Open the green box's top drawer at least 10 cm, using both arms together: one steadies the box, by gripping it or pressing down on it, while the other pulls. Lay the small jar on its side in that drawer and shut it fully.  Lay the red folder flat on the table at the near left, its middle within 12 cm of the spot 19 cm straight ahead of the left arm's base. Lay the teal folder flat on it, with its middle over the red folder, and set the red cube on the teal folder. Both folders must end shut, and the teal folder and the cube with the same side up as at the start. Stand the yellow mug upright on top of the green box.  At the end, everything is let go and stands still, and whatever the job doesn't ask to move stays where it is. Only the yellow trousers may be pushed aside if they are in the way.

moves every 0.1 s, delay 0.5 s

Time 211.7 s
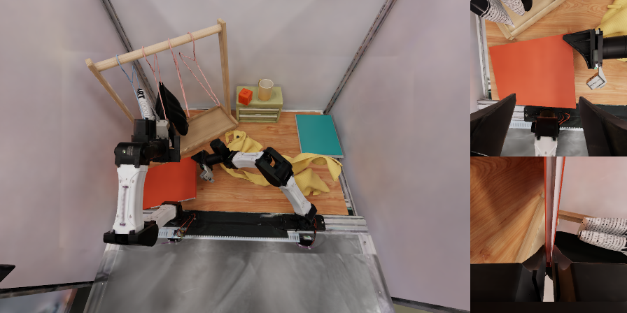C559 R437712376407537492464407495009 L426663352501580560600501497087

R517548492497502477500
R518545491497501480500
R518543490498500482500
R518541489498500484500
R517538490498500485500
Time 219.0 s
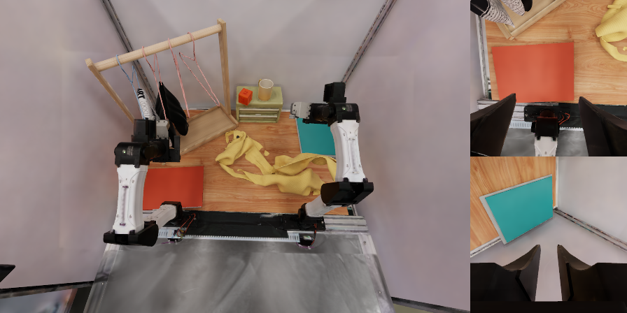C559 R586651397496573568509433573026 L426663352501580560600501497087

R539521495500502501500
R534515495
R532514496501501500500
R531514497501500500500
R538520495500501501500
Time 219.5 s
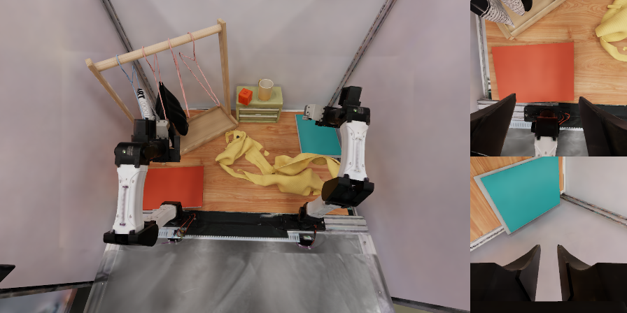C559 R601657396500575566515435574026 L426663352501580560600501497087

R533517495
R531520496500501500500
R531526498500500501500
R535532496499501502500
R539535494501502502500
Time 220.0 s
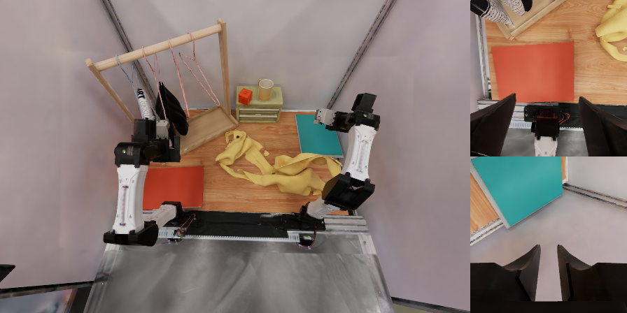C559 R615661393503574567519433572026 L426663352501580560600501497087

R536539496502501502500
R528541499502500502500
R522543499503500502504
R519544501506499501500
R515542500505499501500
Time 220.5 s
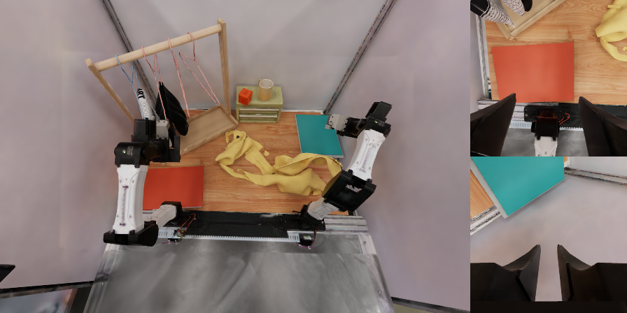C559 R629665389506572569522431569026 L426663352501580560600501497087

R512541498507500501500
R510536500509500499500
R508536500510499499500
R508538499510500499507
R510536500511500499507
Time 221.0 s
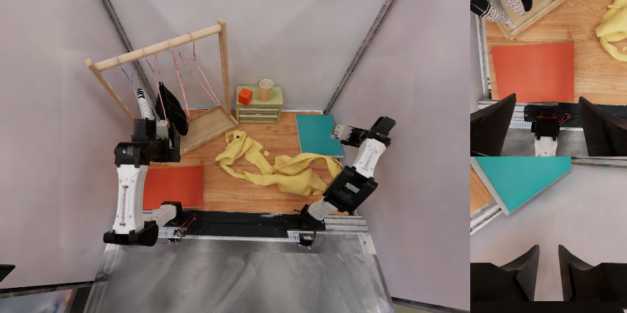C559 R638680386506569572525429566029 L426663352501580560600501497087

R509533500511500499505
R509537499510500500500
R510543499510500501500
R509544499509500502500
R508546501509501502500
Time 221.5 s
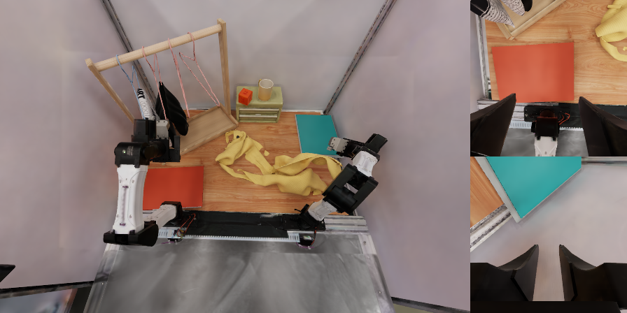C559 R640696384506564577525425561033 L426663352501580560600501497087

R507540505510501502500
R506528506508501501500
R506526506508501502500
R506521507507501502500
R505525506507502503500
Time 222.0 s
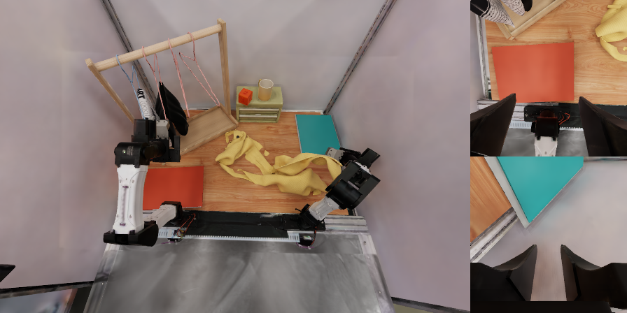C559 R643711383506555583524418552035 L426663352501580560600501497087

R502525501503502504500
R501522500503502504500
R501518500503502504500
R501520500502502504500
R499524498501502505500
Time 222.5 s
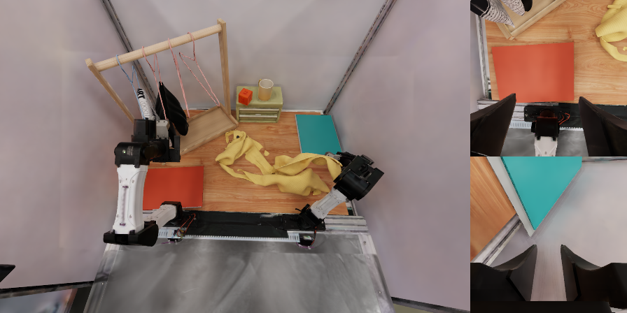C559 R645720386506546589522413544035 L426663352501580560600501497087

R499524498500502505500
R498523498500501505500
R498523498500501506500
R498520497500501506500
R497518496499501506500
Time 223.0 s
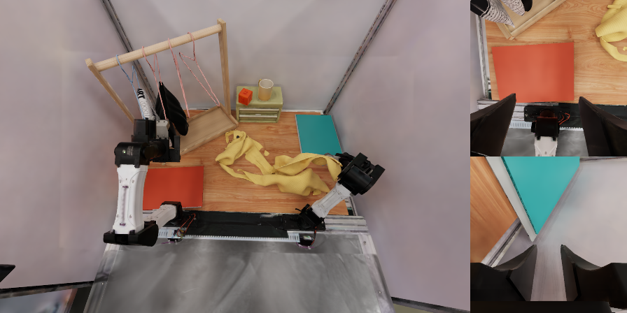C559 R646723388507541591521410539035 L426663352501580560600501497087

R498515495499502505500
R498515495498502505500
R497517494497502506500
R497519493497502506500
R497518494497502506500
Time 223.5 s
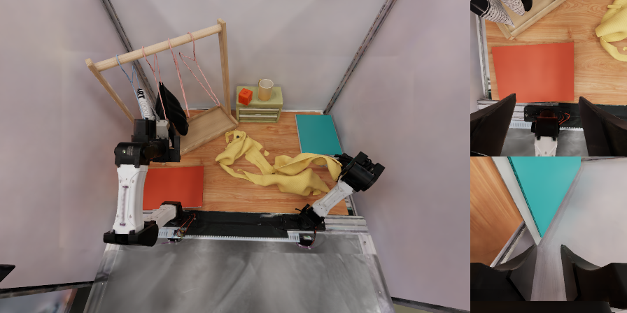C559 R646727389507538592521409536035 L426663352501580560600501497087

R498512495498501504500
R500504498
hold
hold
hold
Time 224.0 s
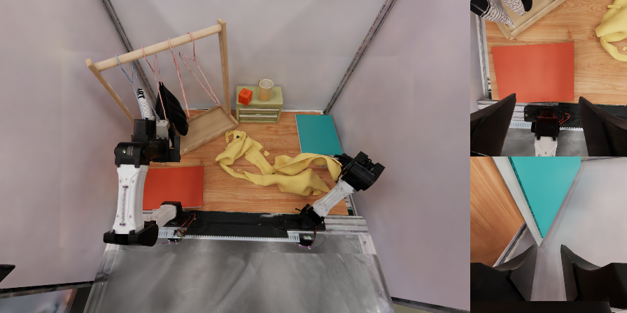C559 R646728389507538592523410536035 L426663352501580560600501497087

R502503501
R503506501
R503507502
R504506504
R504503507
R505500508
R504500510
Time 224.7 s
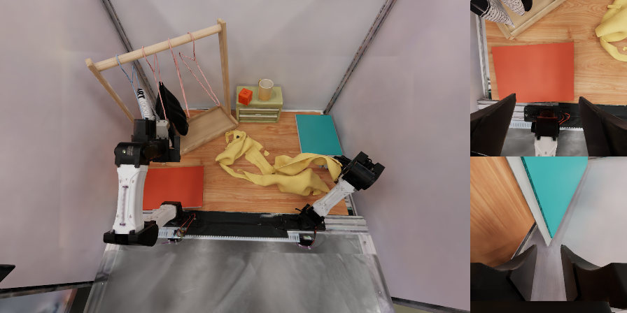C559 R646731387506540591526411537035 L426663352501580560600501497087

R503500512
R502500512
R502500510
R501499509
R500499508
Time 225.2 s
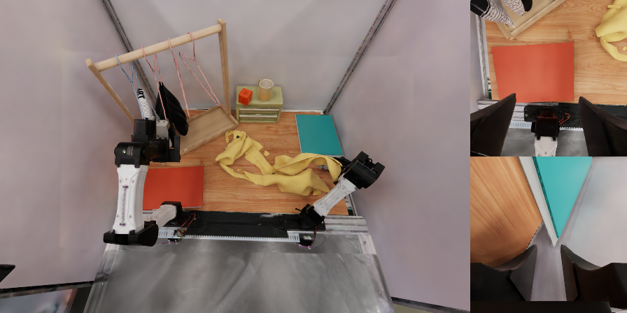C559 R647734388507540591526411537035 L426663352501580560600501497087

R500499507
R501499507
R501500507
R501500506
R502500503
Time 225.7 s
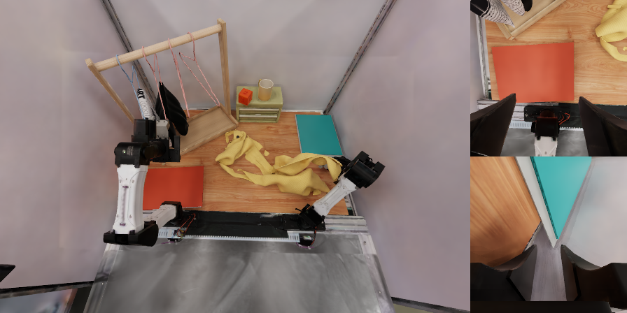C559 R647734389507539592526411536035 L426663352501580560600501497087

hold
hold
R501501503
R500500506
R500500510
R499501511
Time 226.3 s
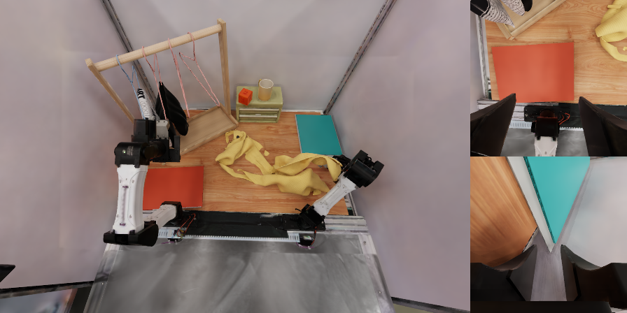C559 R647734391506539592525410536035 L426663352501580560600501497087

R499502511
R500502511
R500501510
R500501510
R500501507
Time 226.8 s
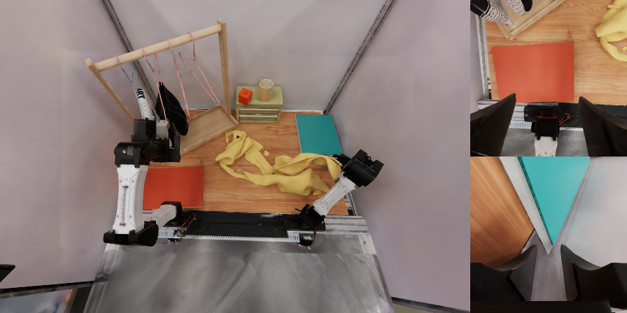C559 R648733393507539592525410537035 L426663352501580560600501497087

R500502507
R500502508
R500501507
R499500505
R499500503
